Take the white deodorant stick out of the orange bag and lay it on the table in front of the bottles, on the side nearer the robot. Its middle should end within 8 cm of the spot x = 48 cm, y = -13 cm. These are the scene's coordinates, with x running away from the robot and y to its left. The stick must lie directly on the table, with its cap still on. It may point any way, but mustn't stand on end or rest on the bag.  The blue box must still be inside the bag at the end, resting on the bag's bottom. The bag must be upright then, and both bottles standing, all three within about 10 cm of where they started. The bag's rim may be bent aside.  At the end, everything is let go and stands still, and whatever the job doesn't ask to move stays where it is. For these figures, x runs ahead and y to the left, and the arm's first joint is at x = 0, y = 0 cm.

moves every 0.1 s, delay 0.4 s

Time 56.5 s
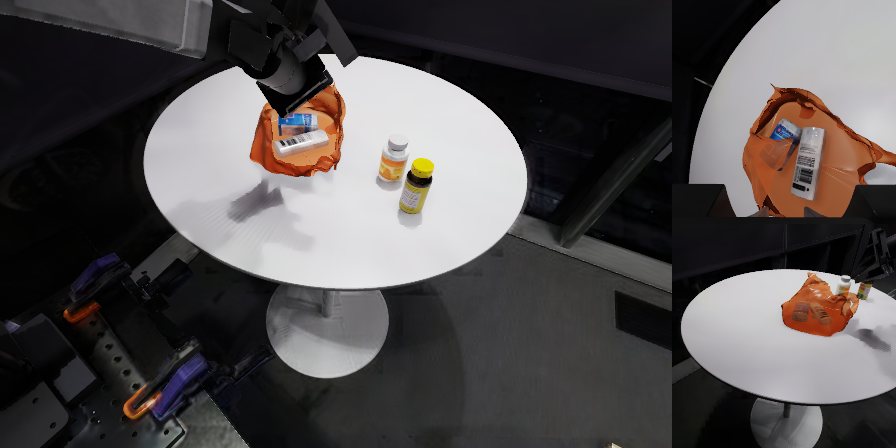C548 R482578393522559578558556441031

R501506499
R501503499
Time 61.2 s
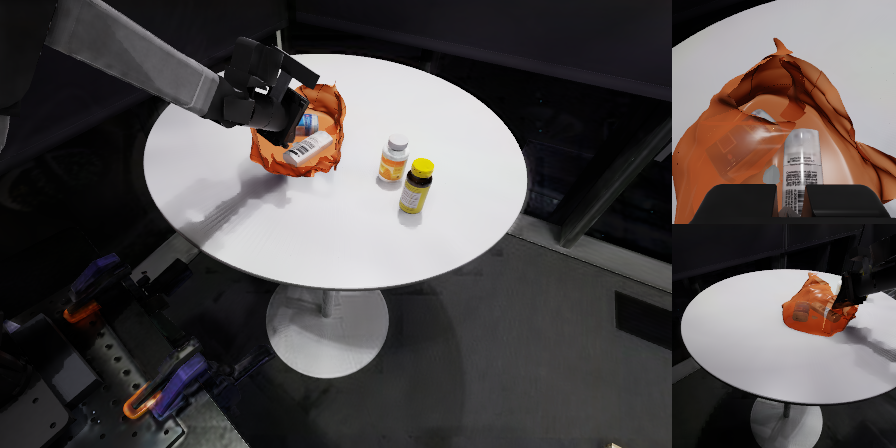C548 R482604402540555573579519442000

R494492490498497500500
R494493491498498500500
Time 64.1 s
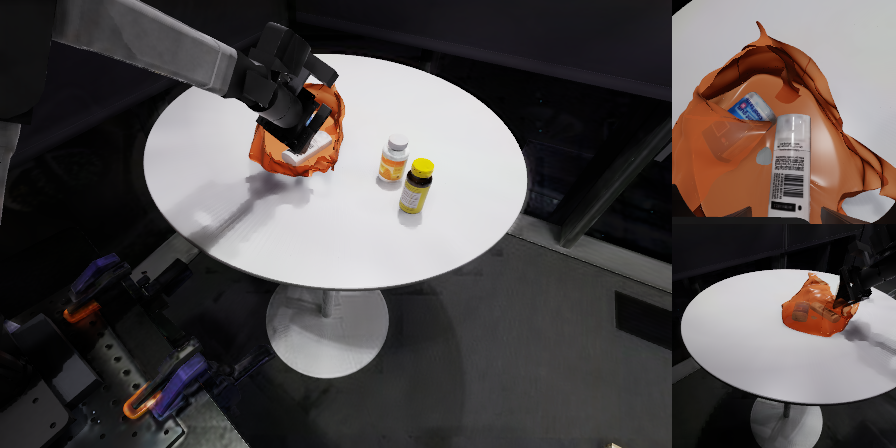C548 R483604397527569567578525443060

R504516509
R504515509
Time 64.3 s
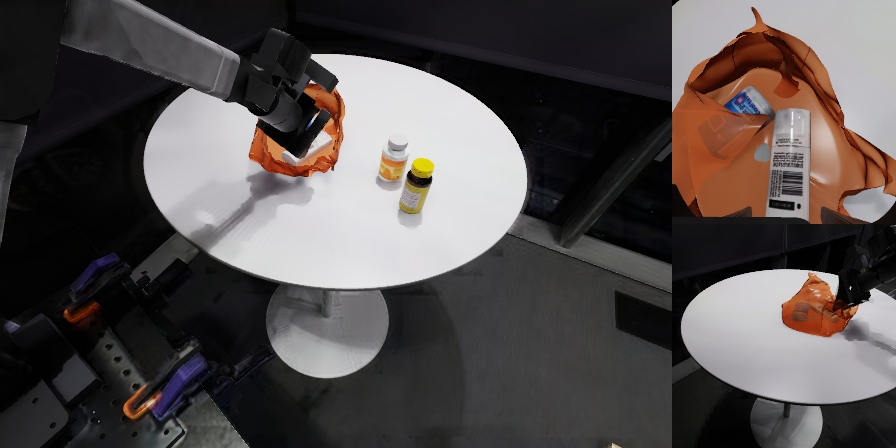C548 R482607397526570566578525443060

R503517508
R503519507
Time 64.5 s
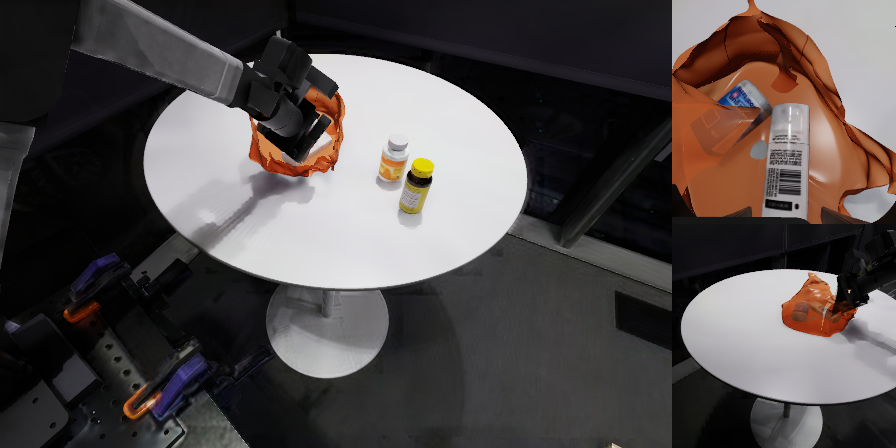C548 R483609397526571566578525443060

R502516506
R501515505
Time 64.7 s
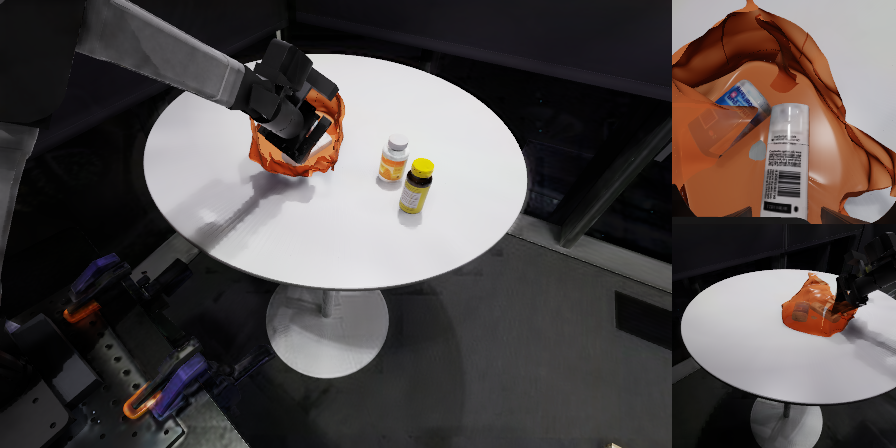C548 R483609398526570566578525443060

R501513504
R501513504
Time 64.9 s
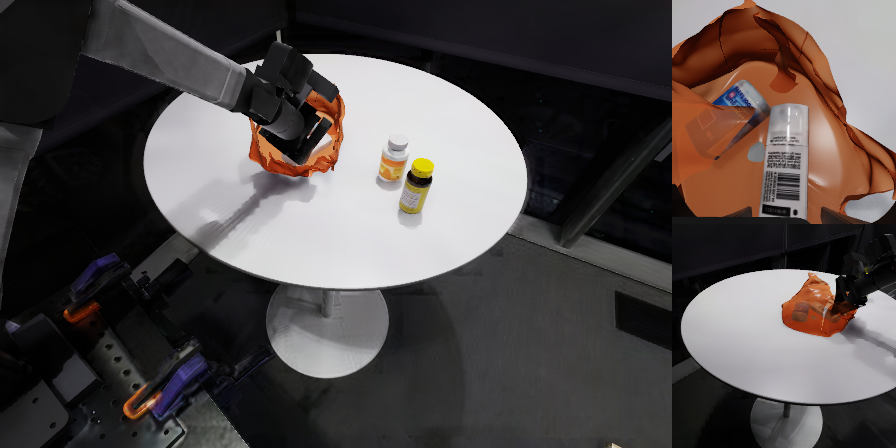C548 R483610398526570567578525443060

R500513503
R500513503
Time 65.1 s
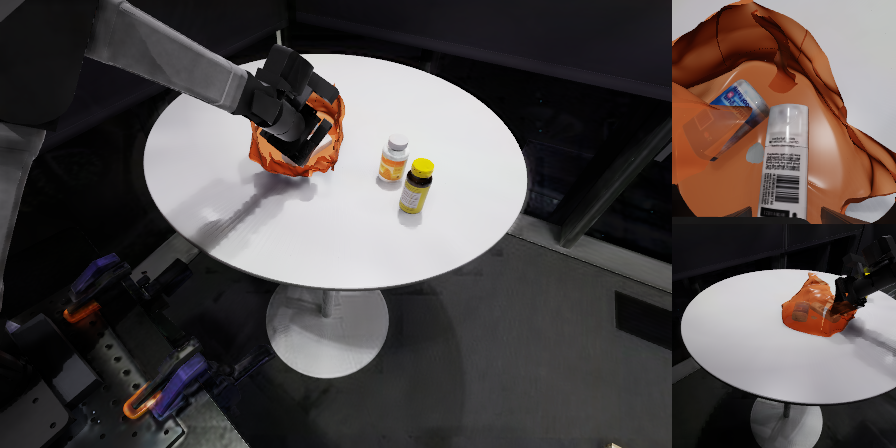C548 R483611398526570567578525443060

R500512502
R500508502
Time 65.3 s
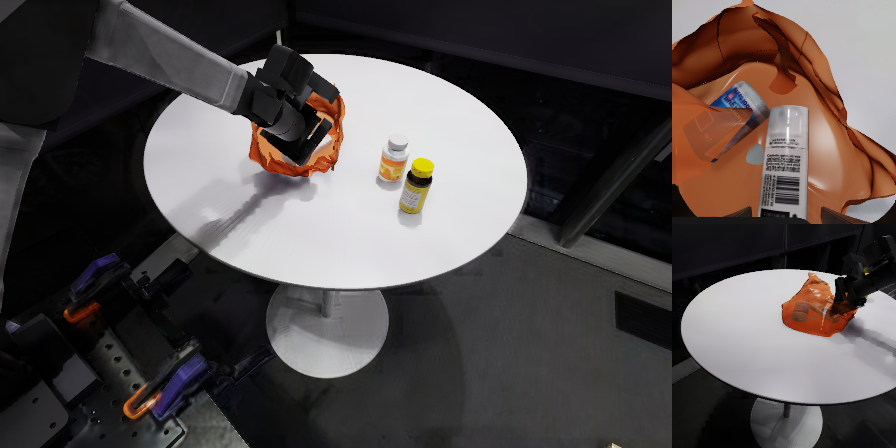C548 R484611398527569567578525443060

R500502502
hold
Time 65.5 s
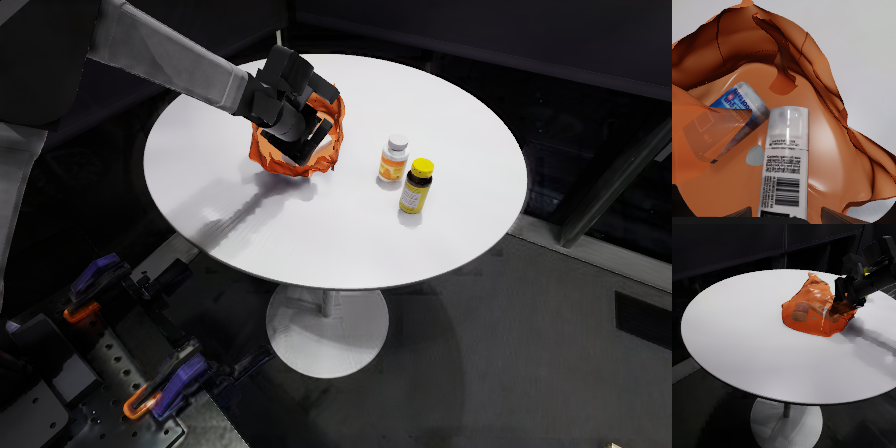C548 R484612399527569567578525443060

hold
hold
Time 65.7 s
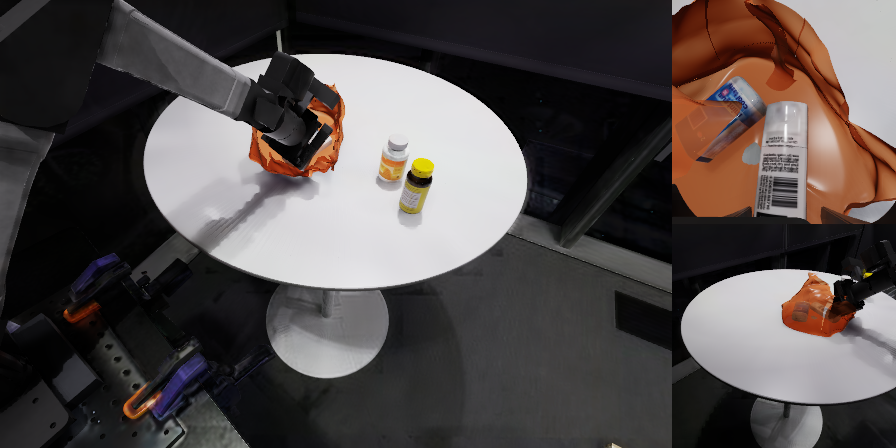C548 R484614399526570567578526443060

hold
R499501501499500500460
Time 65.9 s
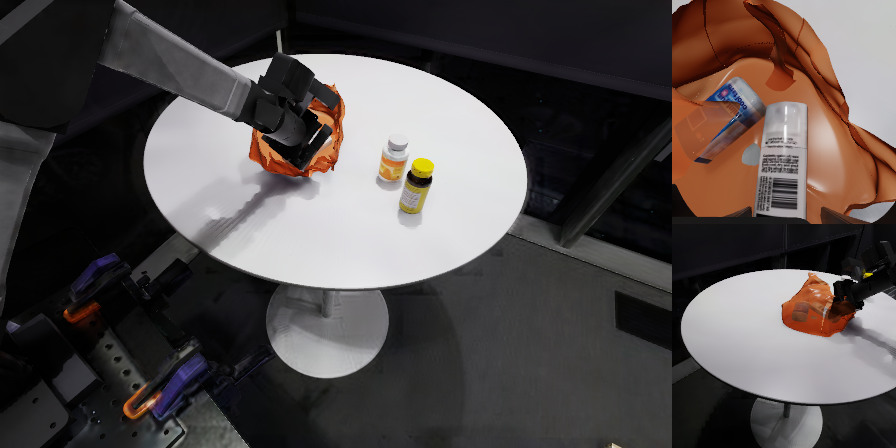C548 R484614399526569567578526443060

R499501500499500500460
R500501500499500500460
R501501499499501500460
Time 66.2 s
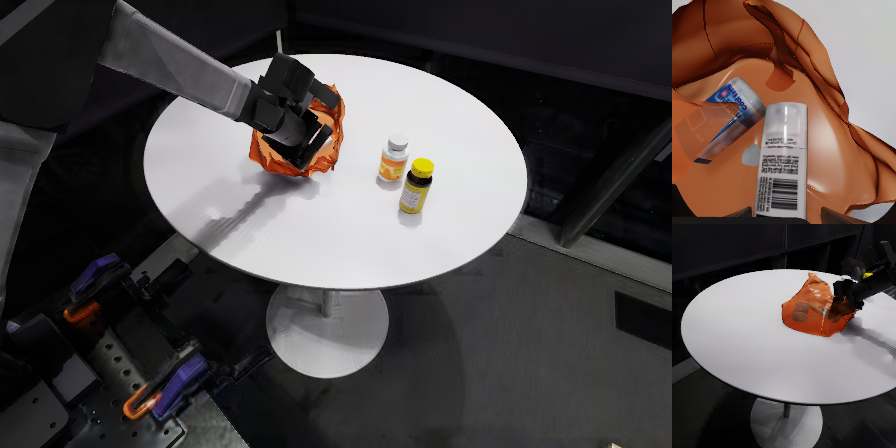C548 R484614399526569567578526443060

R501500499499501500460
R501500499499501500460
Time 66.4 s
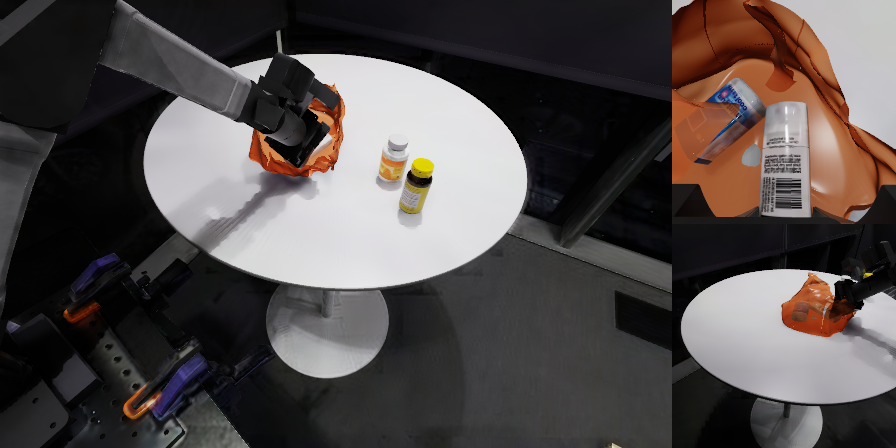C548 R484614399526569568578526443043

hold
hold
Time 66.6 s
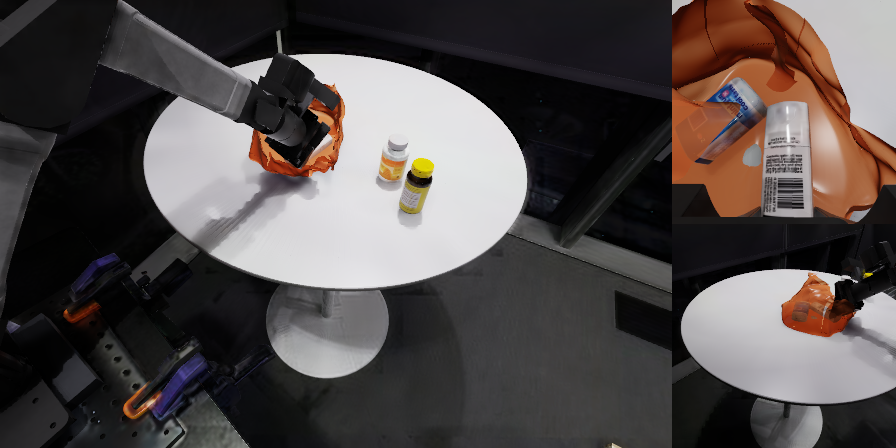C548 R484614399526569568578526443043

R500494499500500500490
R501487499501500499490
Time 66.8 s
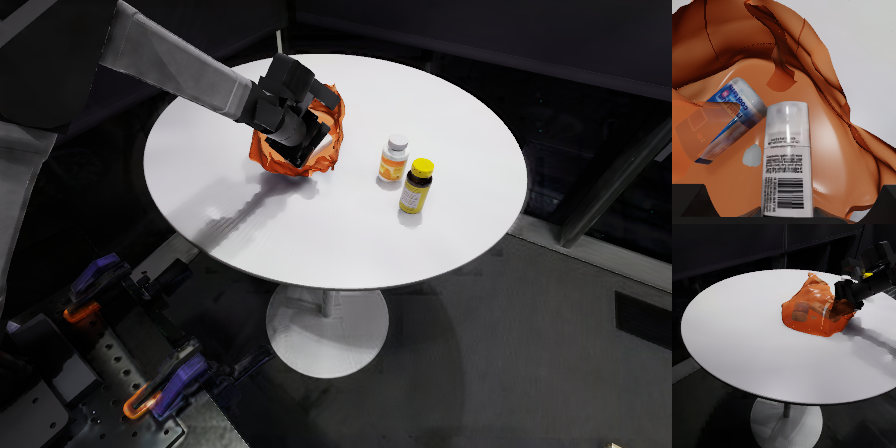C548 R484614399526569568578526443043

R502475499503500498490
R502464499504500497490
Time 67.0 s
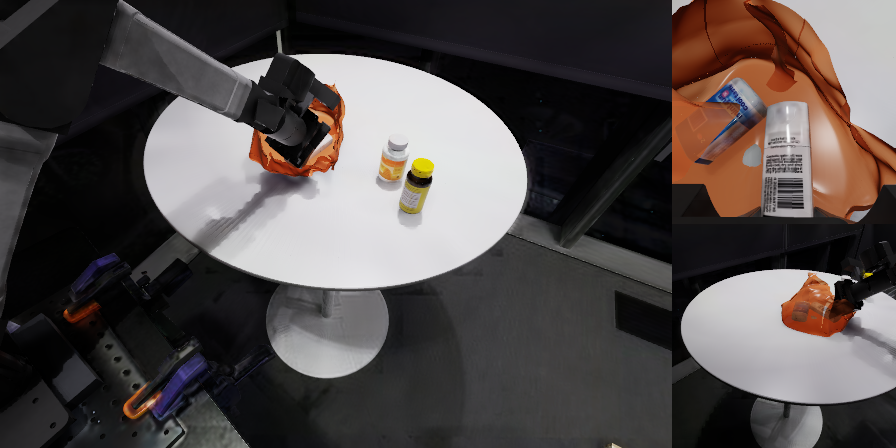C548 R484614399526569568578527443043

R502454499506500496490
R503445500507500495490
R505443502509500494490
R506446503509500494490
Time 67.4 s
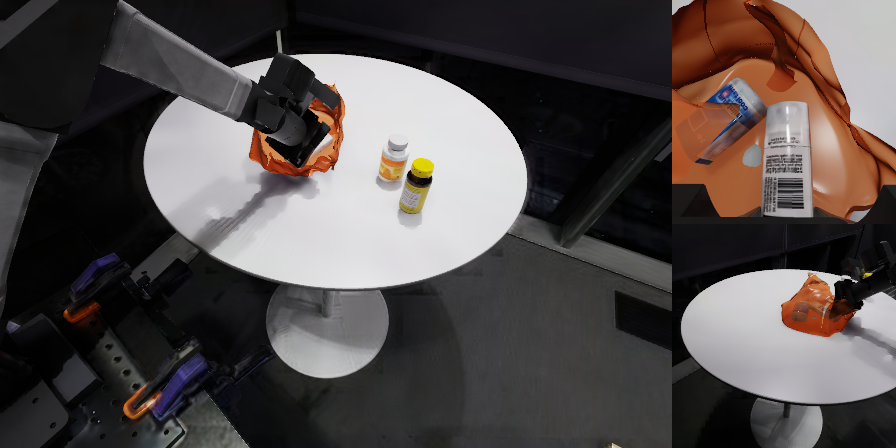C548 R484614399526569567578527443043

R505457502508500495490
R504467501506500496490
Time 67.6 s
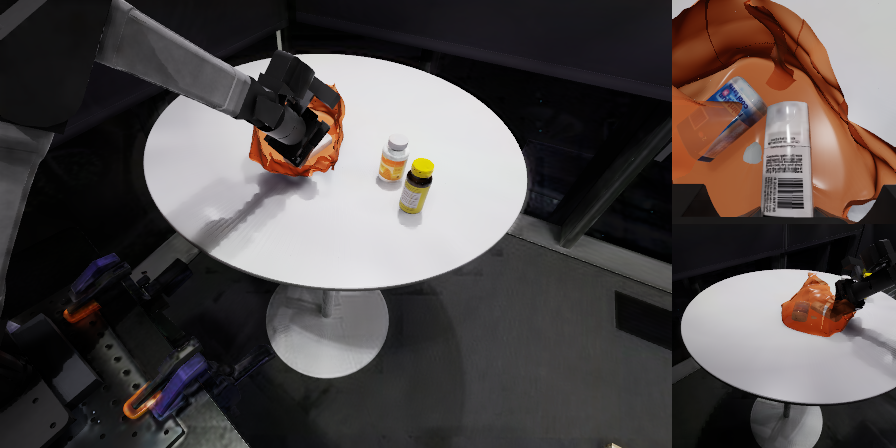C548 R483611399526570567577526442043

R503472501505500497490
R503472501505500497490
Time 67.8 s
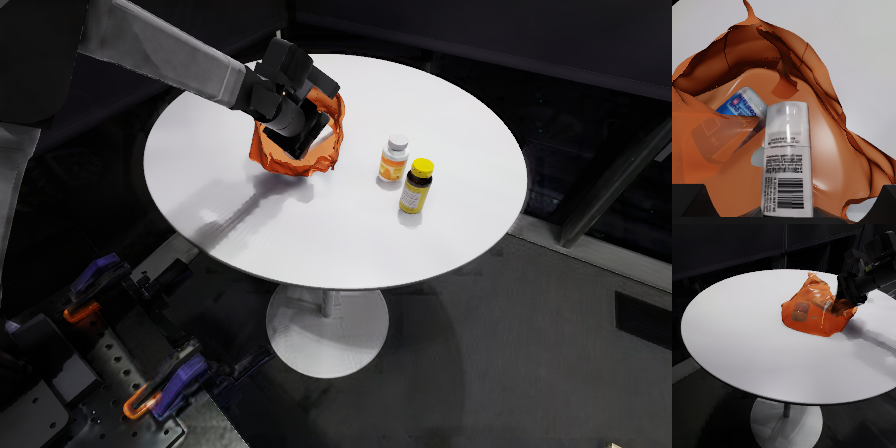C548 R484606399528567569578526443043

R503471502506500496490
R504470503506500496490
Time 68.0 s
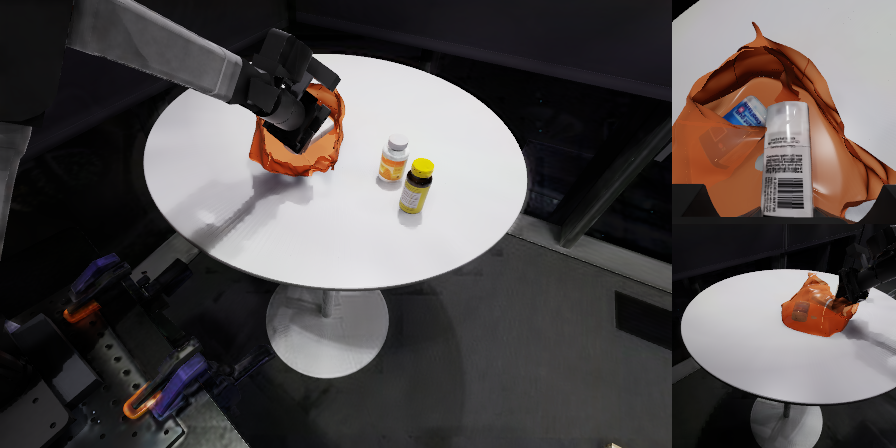C548 R484605399528567569578526443042

R504472503506500496490
R504478503505500497490
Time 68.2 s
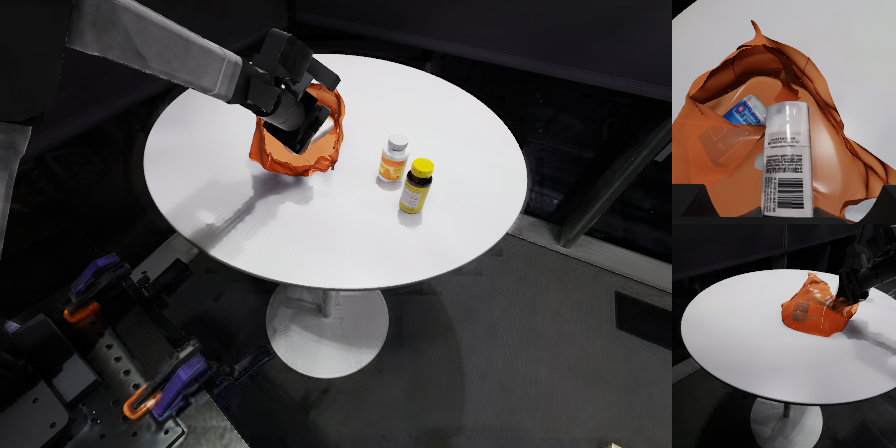C548 R484605399528567569578526443042

R502489502503499498490
hold
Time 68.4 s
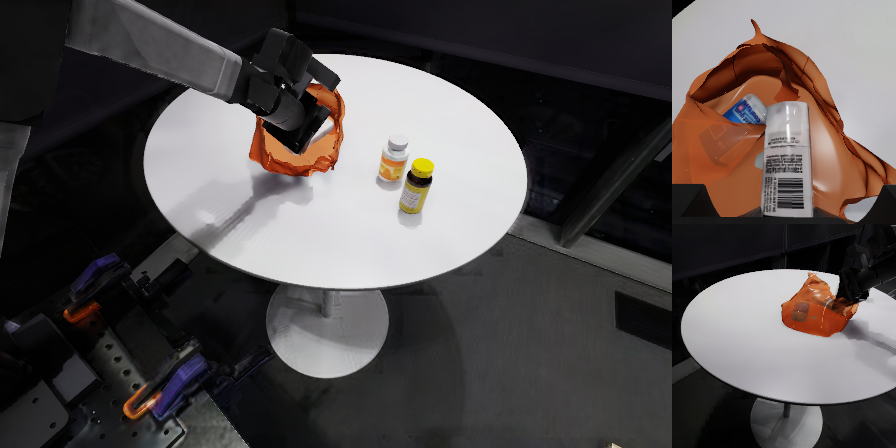C548 R484603399528567569578526443042

R499505501
R498505501
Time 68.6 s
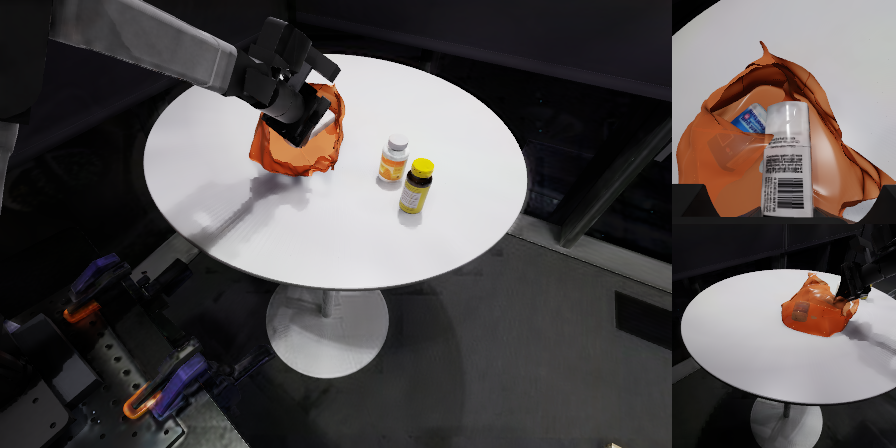C548 R485598399530564571578526444042

R499504501
R499505501
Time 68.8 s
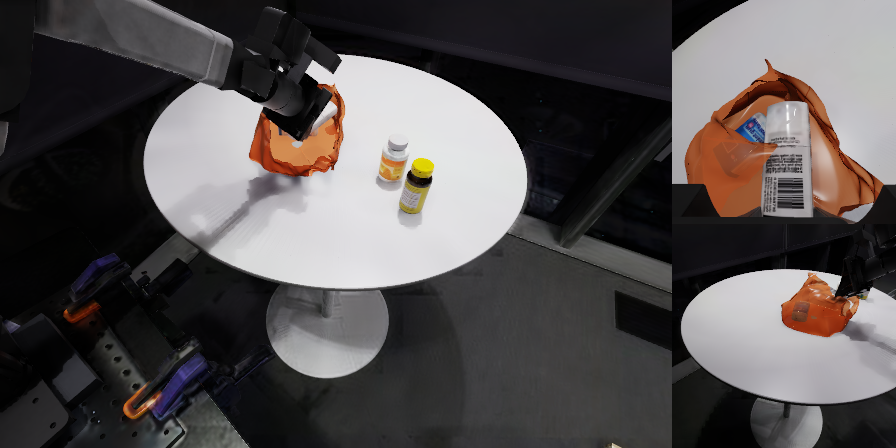C548 R485596399531562572579526444042

R499504500
R500504500
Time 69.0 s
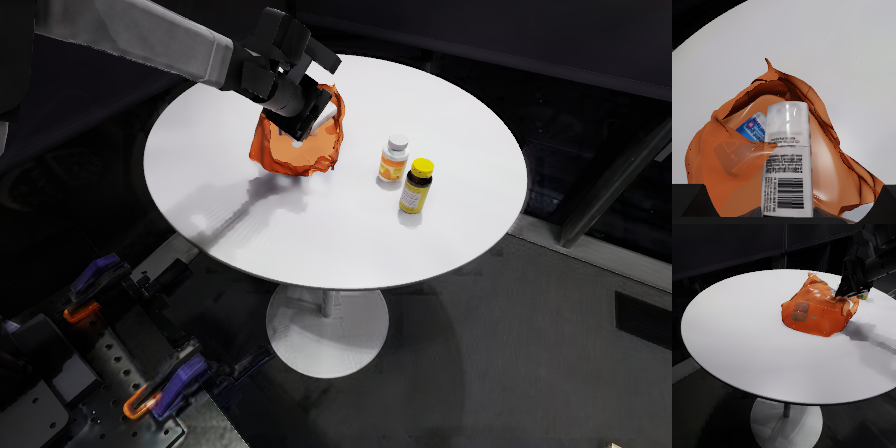C548 R485596399530563572579526444042

R500504500
R500504500
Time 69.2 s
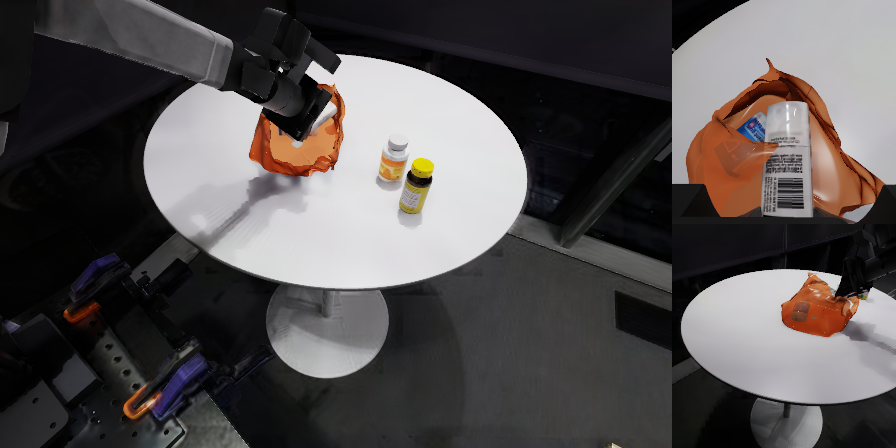C548 R485596399530562572579527445042

R500504500
R509500491499502500490
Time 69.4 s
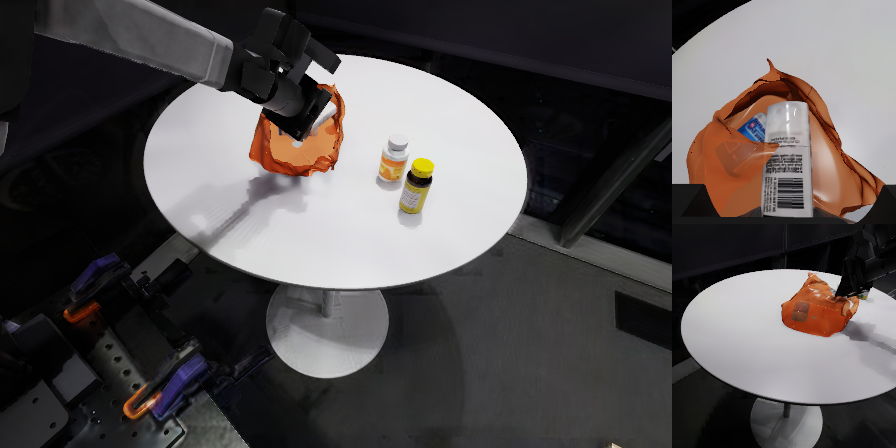C548 R485596399530562573579527445042

R517496483499504500490
R525489472499508500490
R527482465499512501490
R519480471500510500490
R512473469500510500490
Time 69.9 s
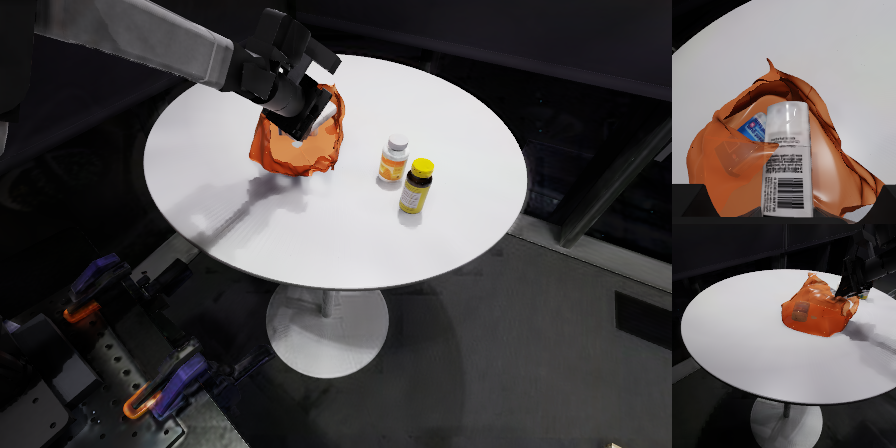C548 R486596398530562572579527444042

R509471465500510500490
R506475466499510501490
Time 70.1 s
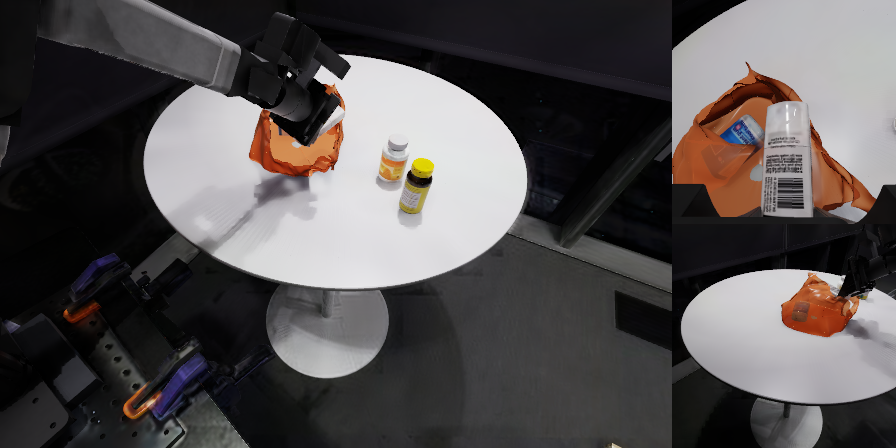C548 R492597393533563570575527440042

R503481461498509502490
R501488455497508503490
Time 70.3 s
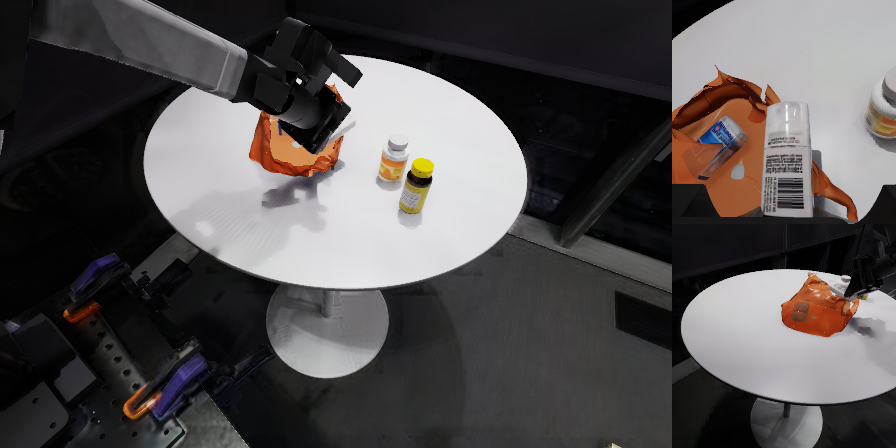C548 R495595389537563568573526436042

R497494452496507504490
R496497451496506504490
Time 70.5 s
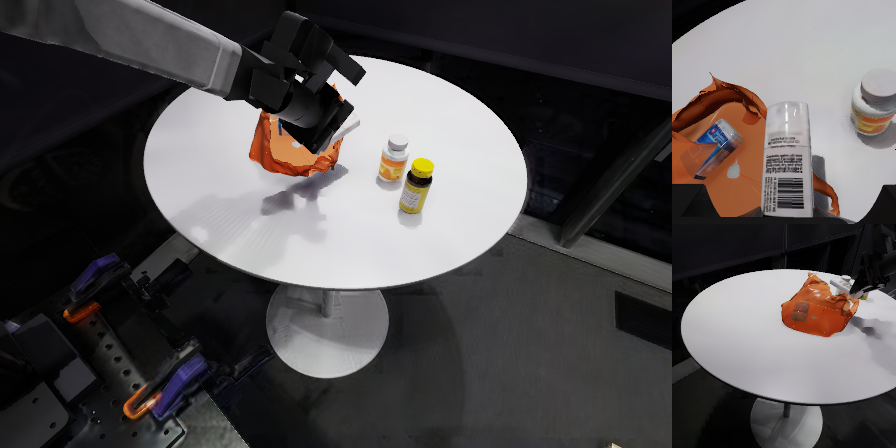C548 R495592384539563567571527434042

R495497453496504504490
R494497458497502503490
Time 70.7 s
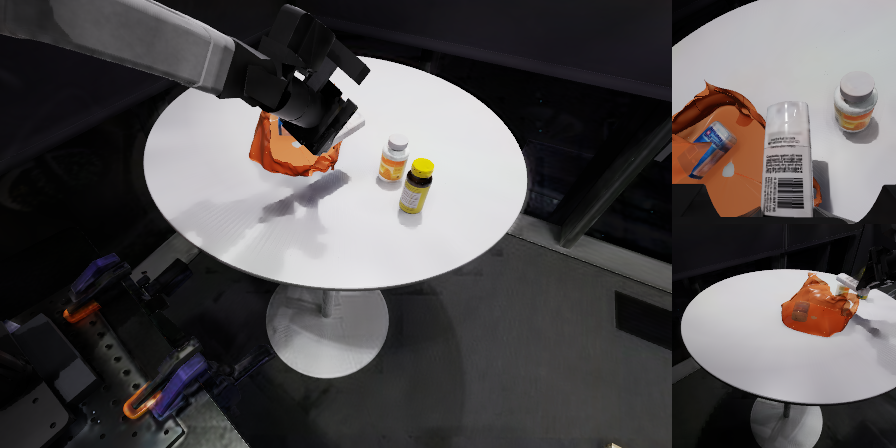C548 R496590379541563566568527432042

R494505462497501503490
R494514465498501502490
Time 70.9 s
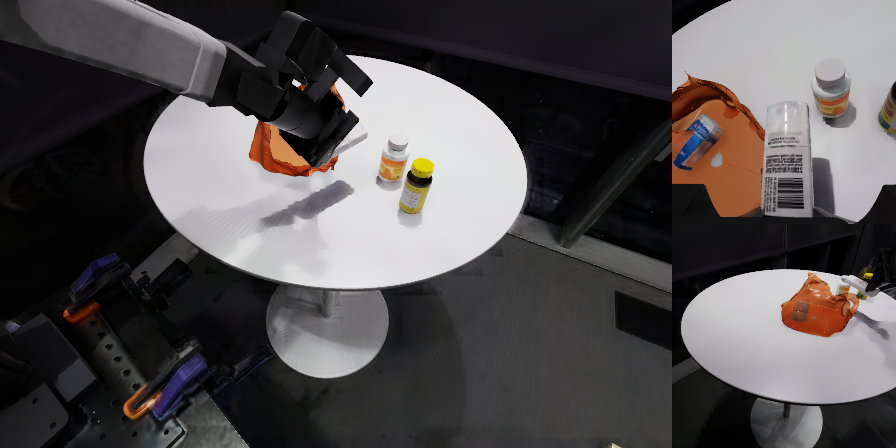C548 R497591371543566562564527428042

R494515473
R498521481
